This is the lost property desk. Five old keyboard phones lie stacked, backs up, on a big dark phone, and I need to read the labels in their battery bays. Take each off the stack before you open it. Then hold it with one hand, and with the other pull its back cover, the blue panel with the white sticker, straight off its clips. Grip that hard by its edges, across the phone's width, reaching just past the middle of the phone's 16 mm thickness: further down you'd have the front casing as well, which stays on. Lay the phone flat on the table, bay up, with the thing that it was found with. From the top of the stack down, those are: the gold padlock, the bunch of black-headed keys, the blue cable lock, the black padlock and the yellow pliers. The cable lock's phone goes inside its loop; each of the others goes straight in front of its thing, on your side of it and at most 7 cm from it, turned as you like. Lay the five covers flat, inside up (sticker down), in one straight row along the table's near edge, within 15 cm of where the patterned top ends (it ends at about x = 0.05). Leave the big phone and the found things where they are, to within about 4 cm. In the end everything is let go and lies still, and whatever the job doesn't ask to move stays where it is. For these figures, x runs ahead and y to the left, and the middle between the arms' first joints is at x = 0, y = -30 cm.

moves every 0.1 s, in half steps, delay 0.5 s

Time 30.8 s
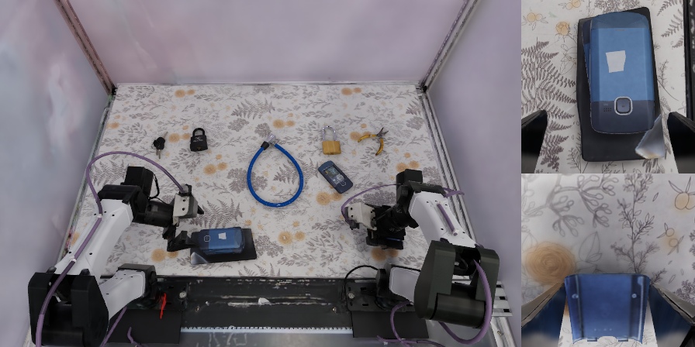C560 R575732334468595502507500600058 L458710333588548498497502400084

R495500479493500505490 L499498484492500498500
R495500479493500505490 L499498488495500497500
R495500479493498505490 L501498494
R492500480493500505490 L502498496
R493500483494500504490 L503498499
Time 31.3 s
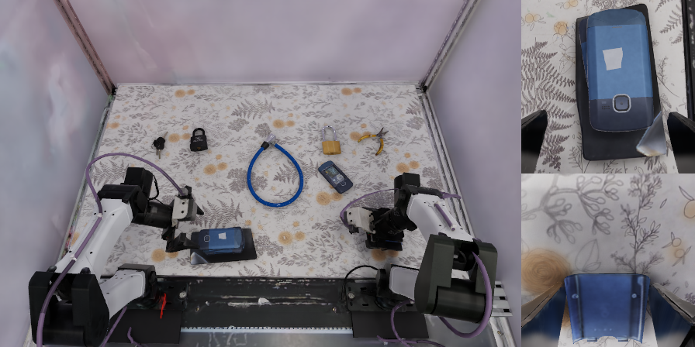C560 R575736335469595502504499600058 L458711333588548497495504400084

R491500487494500504490 L504498500
R493500492 L504498500
R495498497 L504498500
R496498503 L504498500
R496498503 L503498499
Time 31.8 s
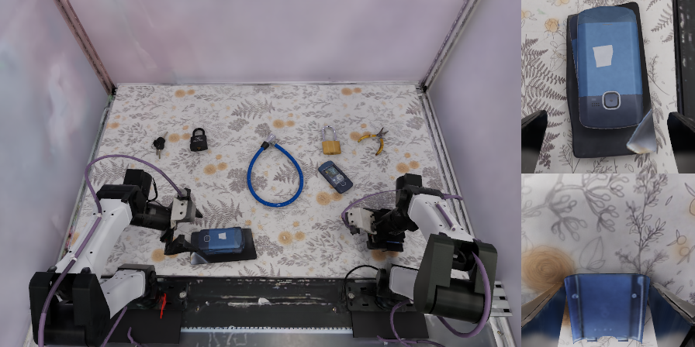C560 R575736334468595501504500600058 L458711331588548496495501400084

R497498505
R498498504
R500498504
R500498504
R500498504
